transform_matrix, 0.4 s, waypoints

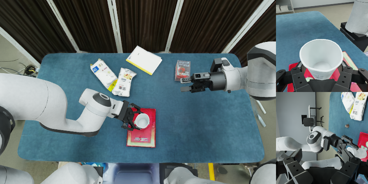R 407 -202 329, -5 97 -25, 1 -25 -97, 85. L 293 -35 101, -26 -83 -50, -95 30 0, 65. Camera 154 -26 902, 36 1 -93, 2 -100 -1
right matrix: 0.999 0.006 -0.046 0.407 0.046 -0.253 0.966 -0.202 -0.005 -0.968 -0.253 0.329; gripper: 0.085
left matrix: -0.152 -0.953 -0.261 0.293 -0.476 0.302 -0.826 -0.035 0.866 -0.001 -0.500 0.101; gripper: 0.065

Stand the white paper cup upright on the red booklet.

right matrix: 0.999 0.005 -0.047 0.407 0.047 -0.254 0.966 -0.202 -0.007 -0.967 -0.254 0.329
left matrix: -0.148 -0.954 -0.262 0.293 -0.473 0.301 -0.828 -0.035 0.868 0.002 -0.496 0.092
